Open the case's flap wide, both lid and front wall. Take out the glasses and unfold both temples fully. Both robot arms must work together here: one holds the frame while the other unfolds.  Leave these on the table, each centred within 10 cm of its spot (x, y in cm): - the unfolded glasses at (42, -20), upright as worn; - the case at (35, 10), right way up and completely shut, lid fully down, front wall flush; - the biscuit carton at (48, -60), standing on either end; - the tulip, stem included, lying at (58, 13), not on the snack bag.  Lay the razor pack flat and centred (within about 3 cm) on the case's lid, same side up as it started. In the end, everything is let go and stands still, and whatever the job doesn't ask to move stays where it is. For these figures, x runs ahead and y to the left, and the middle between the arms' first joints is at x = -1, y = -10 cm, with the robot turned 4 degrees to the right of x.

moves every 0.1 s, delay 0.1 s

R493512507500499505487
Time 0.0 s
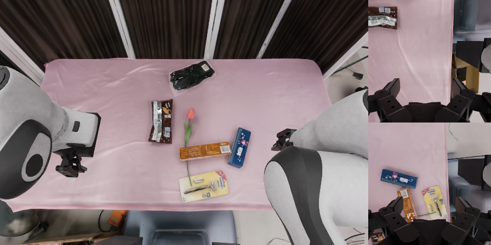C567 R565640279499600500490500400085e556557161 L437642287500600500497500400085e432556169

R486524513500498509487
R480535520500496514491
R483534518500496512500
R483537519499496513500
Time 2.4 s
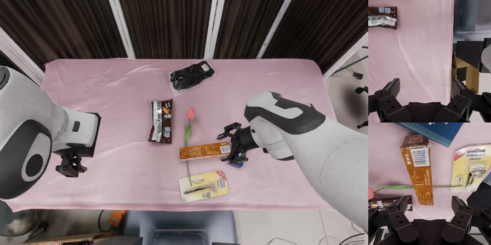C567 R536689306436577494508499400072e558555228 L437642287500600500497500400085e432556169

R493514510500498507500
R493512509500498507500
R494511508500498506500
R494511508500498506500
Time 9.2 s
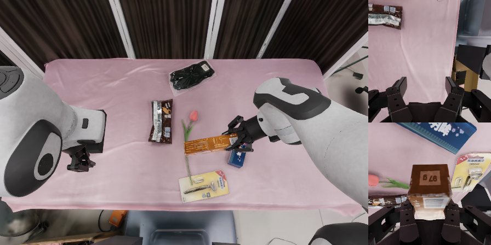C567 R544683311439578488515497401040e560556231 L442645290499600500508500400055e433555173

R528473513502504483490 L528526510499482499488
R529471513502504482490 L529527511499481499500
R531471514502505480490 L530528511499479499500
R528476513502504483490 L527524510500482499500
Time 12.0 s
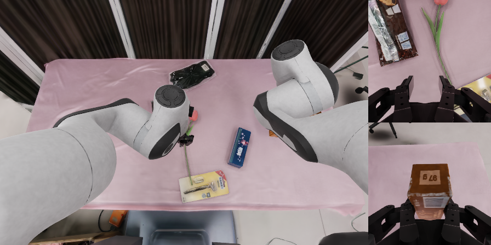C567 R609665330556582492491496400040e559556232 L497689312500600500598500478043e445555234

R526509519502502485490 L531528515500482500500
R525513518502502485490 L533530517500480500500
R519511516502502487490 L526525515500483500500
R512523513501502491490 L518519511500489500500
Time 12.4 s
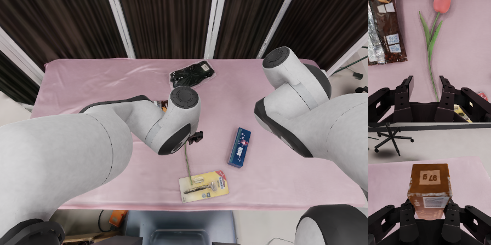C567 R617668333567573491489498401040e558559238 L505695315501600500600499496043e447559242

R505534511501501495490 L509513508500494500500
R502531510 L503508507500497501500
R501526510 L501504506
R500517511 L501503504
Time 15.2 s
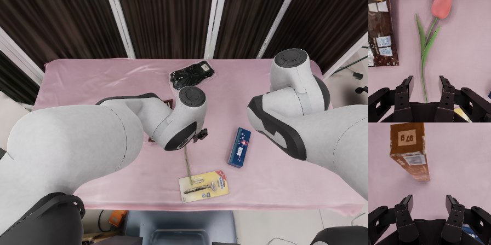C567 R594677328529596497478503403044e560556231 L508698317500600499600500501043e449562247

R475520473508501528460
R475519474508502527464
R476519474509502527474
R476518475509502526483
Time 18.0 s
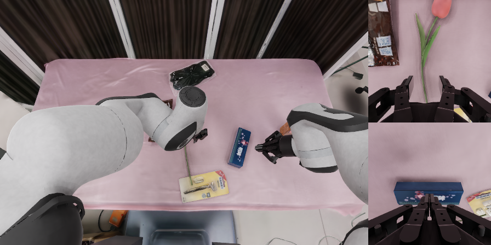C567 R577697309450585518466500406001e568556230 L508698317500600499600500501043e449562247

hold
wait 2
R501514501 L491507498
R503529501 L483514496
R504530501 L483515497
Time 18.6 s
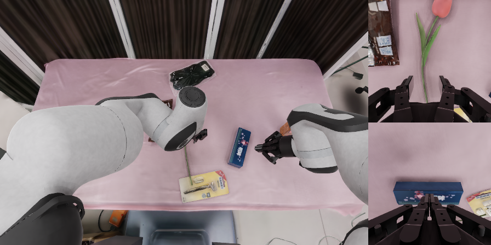C567 R576698309449584519465501406001e568557231 L506699316499600498600501501043e449562247

R504539502 L487511500
R504542505 L494506503
R501537510499500497499 L499513504503501499500
R498531512499500497499 L501523505503501499500
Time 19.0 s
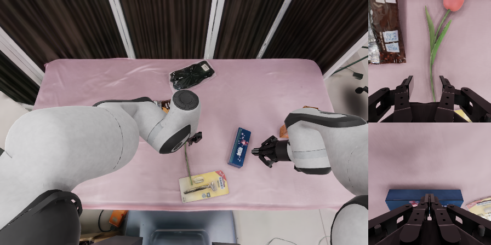C567 R575707307448583519466499406001e569560237 L503702315499600498600501501043e448563248

R495521513500500497499 L502533504
R494512514500500496499 L503541504
R495503512500500496499 L505538504
R496497511500500496499 L506533504
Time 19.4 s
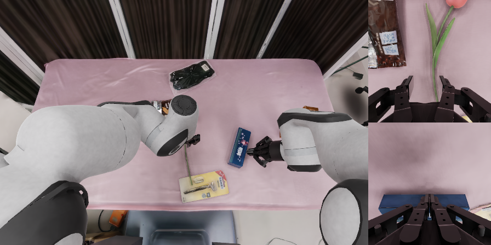C567 R571710309447583518466499406001e569562241 L501709314499600499600501498043e449565251

R495493511500501496499 L507522506
R494490510499501496499 L508514508502498499500
R491488510499502496499 L508508509502498499500
R490487509499502496499 L508506509502497499500
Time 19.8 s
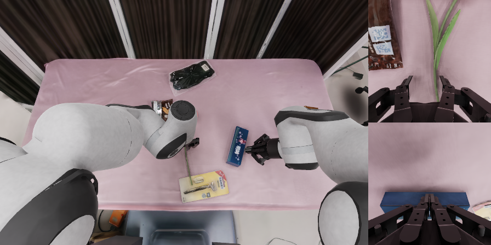C567 R569708311447583518467500406001e568561240 L501713314499600498600501498043e450567254

R489487508499501496499 L507507509502497499460
R489488506498501496499 L507508508502497499460
R479490508498501496499 L506508506501498499461
R470492511498502496499 L504507504500499499470
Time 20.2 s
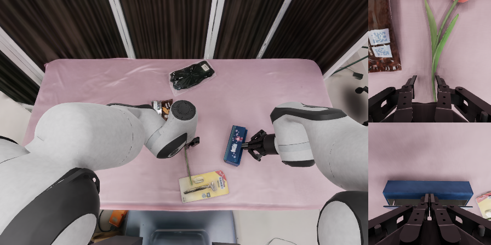C567 R564704314447583519467501406001e566560238 L502713315500600500600500500021e451568254

R475495508498501496499 L502504503500499500479
R470502510498502496499 L500502502500500500488
R468507512498502496499
R477508511498503496499
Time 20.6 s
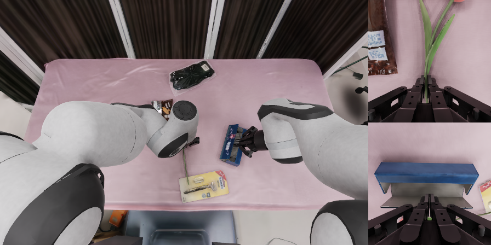C567 R554703316447583518468500405001e563559238 L503715316500600500600500500004e451569256

R481510510498503496499
R487512510499503497499
R490513511499503497499 L499484500
R491514512499503497499 L499469500
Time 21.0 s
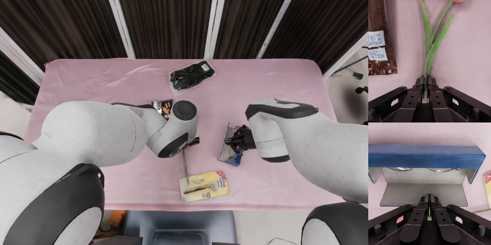C567 R548704317447583518468500405001e561560239 L503715316500600500600500500004e451568255

R493513512499502496499 L499461500
R488518514499502496499 L493451501
R484522515499502496499 L488445503
R483524515499502497499 L486449502
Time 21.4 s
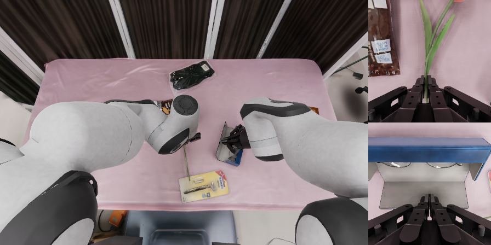C567 R544706319448583518467500406001e560561241 L503705319500600502600500501004e449565251

R485522515499501497499 L482451505
R488519514499501496499 L481453506497501500496
R491516514500501496499 L482457506497501500496
R493513513500501496499 L488469501497502500496
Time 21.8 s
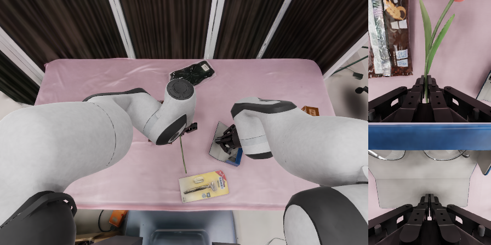C567 R539709320447583518467499406001e558563244 L498693325500600503600500502004e447561246

R494511512500501497499 L494480494497502499496
R497510510500501497499 L499489488496502499496
R500509509500501496499 L500493486496502499496
R508495506500501496499 L500494486496502499496
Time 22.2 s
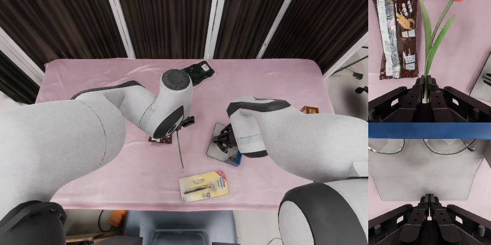C567 R537710322447583517467499406001e558564245 L497690327499600503600501502004e446559243

R514482503500501496499 L499494487496502499496
R518472501500501496499 L498494489497502499496
R517472499500502497499 L497494493
R515471495 L497496495
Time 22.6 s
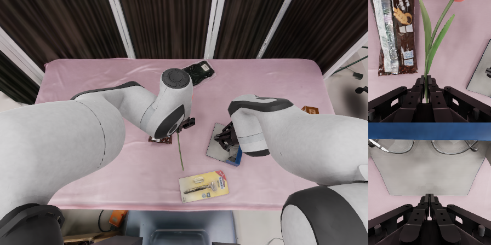C567 R540706323449584519467501406001e558562243 L497689324500600500600500500004e445559242

R513474492 L498498497
R512477490497500499499 L499500498
R510479491497500499499
R509482492
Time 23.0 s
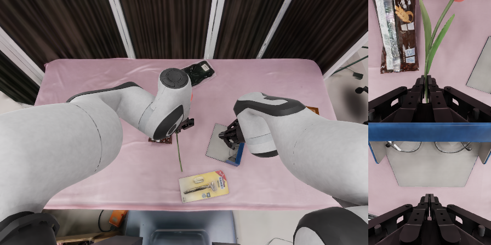C567 R543699322450584520466502406001e559559237 L497688323500600500600500500004e445558241

R507485493
R507488493 L501501502
R507489493 L501501502
R507489494 L501501502
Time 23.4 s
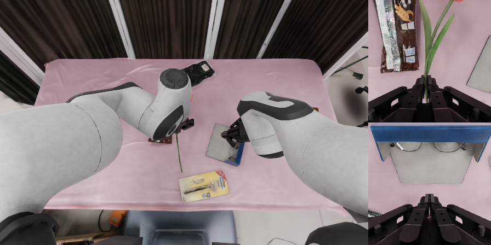C567 R544696322450584520467502406001e559557234 L496688323500600499600500499004e445558241

R507489494 L501501502
R505492495 L501501502
R504494495 L501501502
R503497496 L501501502
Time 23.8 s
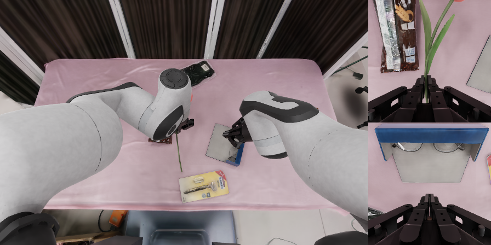C567 R545693321450584520467502406001e559556232 L496688323500600499600500499004e445558241

R503498496 L501501502
R503498496 L501501502
R503498496 L501501502
R503498497 L501501502
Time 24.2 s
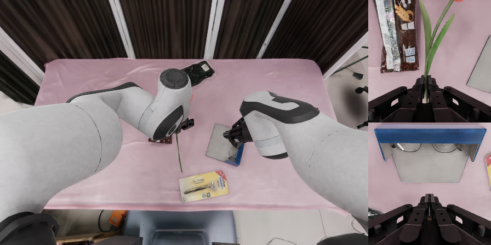C567 R546693321450585519466501406001e560556231 L496688323500600499600500499004e445558241

R501498498 L501501502
L501501502
L501501502
hold
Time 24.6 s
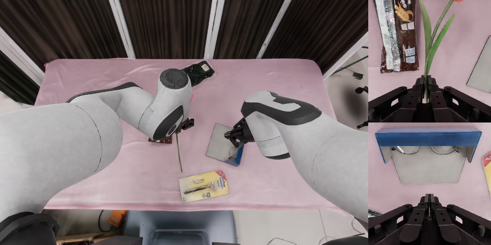C567 R546693320450585518466500406001e560556231 L497688323500600500600500500004e445558241

hold
hold
hold
hold
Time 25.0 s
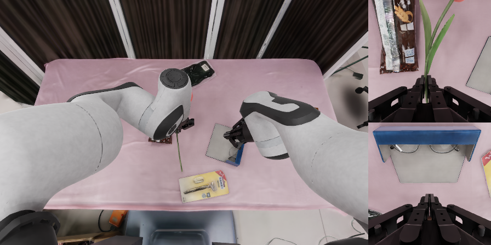C567 R546693320450585518466500406001e559556231 L497688324501600500600499500004e445558242

hold
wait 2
R502498504503495500540 L487500506500502500496
R504495507505490499540 L473501513500505500496
R505492510508486499540 L463502519500507500496
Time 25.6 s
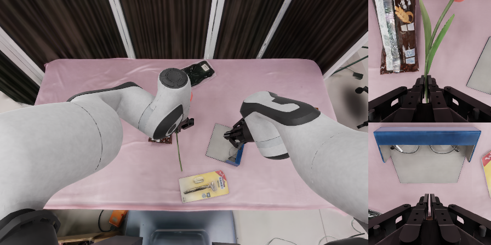C567 R546693320450585517469501405013e560556231 L495688325500600500600500499004e444558242

R506490513509484499540 L456503523500509500496
R507489514510483500540 L456503523500510500496
R508489513510482500540 L459503522500510500496
R508489513510482500540 L461504522500511500496
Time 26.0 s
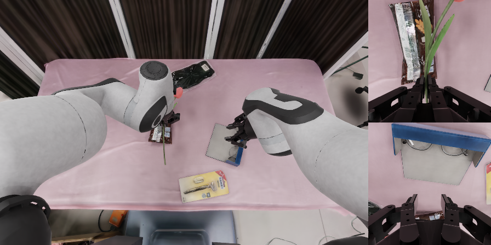C567 R547690323449585517483509402047e560556231 L481689332500600500600500491004e441559243

R508489513510482499537 L461504522500511500496
R508490514510482499529 L462504522500511500496
R507490514510482500520 L461504522500511500496
R507490514510481500512 L460504523500511500496
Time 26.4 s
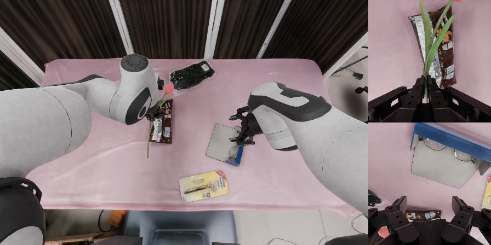C567 R549687325448584516500518402082e561556231 L468690338500600500598500482004e438560246

R508491514510482500500 L460504523500511500496
R508492514510482500500 L460504523499511500496
R508493515510482499500 L459504523499511500496
R508494515509481499500 L460504523499511500496
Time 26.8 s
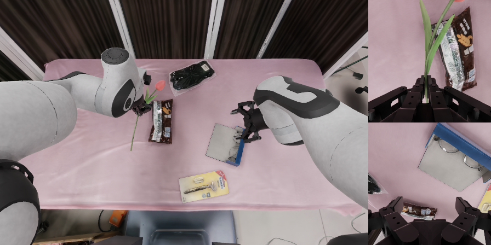C567 R551683328447583515516527405085e562556231 L455691345500600501596500473004e434562249

R508494515509481499500 L460504522499511500496
R508495516509481500500 L460503522498511501496
R508496516509482500500 L460503521498511501496
R509496517510481500500 L460503521498511501496
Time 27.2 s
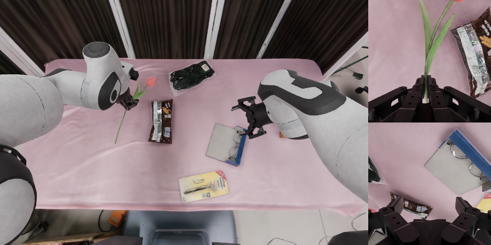C567 R552680330446583513532534412085e563556231 L443692352501600502593500464004e429564253

R509496517510481500500 L459504522498511501496
R508496516509482500500 L460504521497511501496
R509495518510479499500 L464512519497510501496
R510493519512477499500 L468519517497510501496
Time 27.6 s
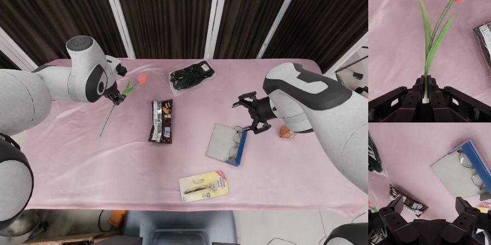C567 R554677333445583511547541422085e564557232 L430693358501600502590500456004e425568257

R510492521513475499500 L478531512498507501496
R511491522514474499500 L486539508498505501496
R511491522514473499500 L494546505498504502496
R511491522514473499500 L498548505499504502496
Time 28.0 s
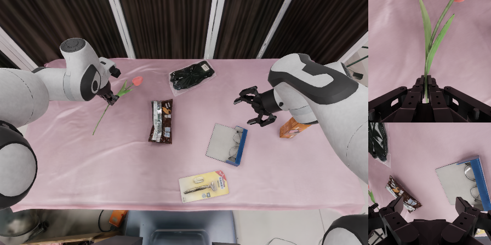C567 R557673337445583508565548441085e565557234 L425703360502600500588498453004e422574262

R510491522513473499500 L500538505500503502496
R510491523513473499500 L500527505500503502496
R509491523513473499500 L499514505501502502496
R509492523514473500500 L498506505501502502496
